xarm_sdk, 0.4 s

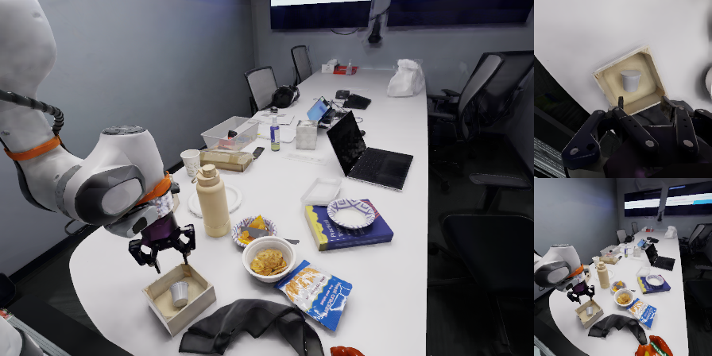R 310 -9 146, 1 0 -100, 71 -70 0, 60. Camera 27 -415 645, 76 38 -53, 42 -91 -5
arm.set_servo_cartesian([309.7, -8.6, 146.5, 179.8, -0.3, 45.3])
arm.set_gripper_position(580)

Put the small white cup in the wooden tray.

arm.set_servo_cartesian([308.3, -5.3, 147.1, 179.8, -0.1, 45.0])
arm.set_gripper_position(577)
